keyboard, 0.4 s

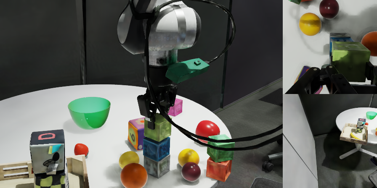R 44 411 862, 0 100 -1, -66 -1 -75, 49. Camera 568, 0 36 93, 100 0 0

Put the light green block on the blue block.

> f3 x40
